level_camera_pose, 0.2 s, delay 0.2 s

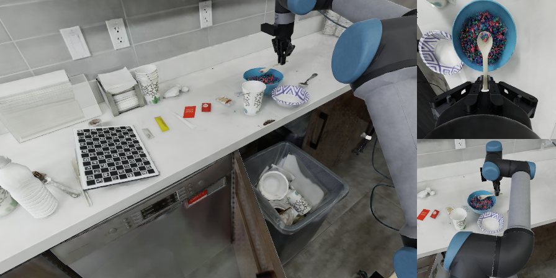R 298 387 958, 10 99 4, -37 0 93, 11. Camera 507, -4 65 76, 100 6 0
R575597489510599504463500593011

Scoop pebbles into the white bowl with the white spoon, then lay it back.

R575597490510599503463501593000
